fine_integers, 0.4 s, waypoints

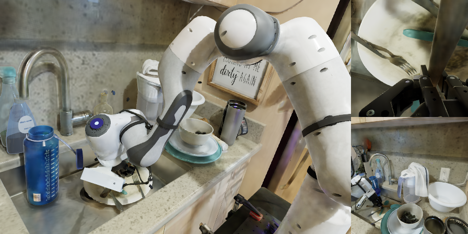R 586 115 80, 24 -44 -86, 87 49 -1, 17. Camera 30 534 665, 58 -71 -41, -71 -68 17
58577,11527,7997,13507,23005,-3735,1698

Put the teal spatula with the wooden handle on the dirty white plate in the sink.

58907,12421,6062,13381,23141,-3461,45
